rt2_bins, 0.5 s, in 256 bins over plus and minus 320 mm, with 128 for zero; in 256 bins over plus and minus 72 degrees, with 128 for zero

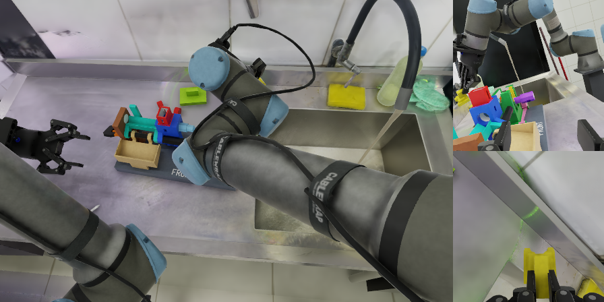R 620 11 412, 61 -25 -75, 47 -66 59, 15. L 383 425 403, -7 -100 -2, -96 7 -27, 67. Camera 73 10 1020, 47 8 -88, 9 -100 -4

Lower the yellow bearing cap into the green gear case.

0 115 135 144 95 139 168 254 128 128 128 128 128 128 61
